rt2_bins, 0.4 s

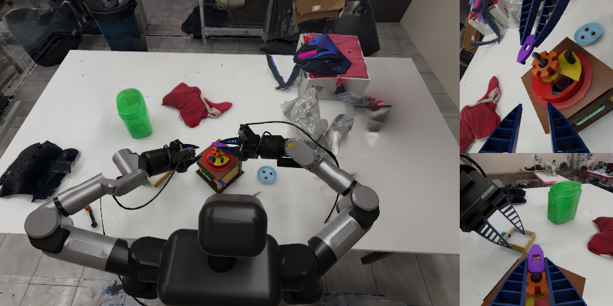R 447 30 228, 21 94 -27, 98 -21 0, 20. L 426 128 203, 58 -65 -50, -80 -32 -51, 31. Camera -130 -32 1051, 55 3 -83, 5 -100 0

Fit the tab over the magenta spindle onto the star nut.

0 128 128 123 128 128 128 255 128 128 128 128 128 128 176
